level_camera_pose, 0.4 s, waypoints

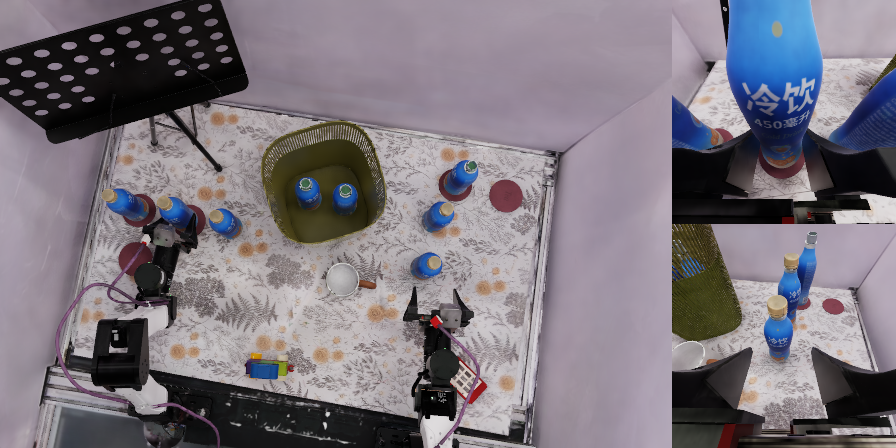R 221 1360 36, 6 20 98, 100 -2 -6, 86. L -378 1469 226, 20 9 98, 98 -1 -20, 51. Camera 1547, 0 99 14, 100 0 0
R555840259506520598600498494086 L405867306520509598598499480051

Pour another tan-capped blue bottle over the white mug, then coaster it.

R555840259506520598600498494087 L406867307520508598598500480011
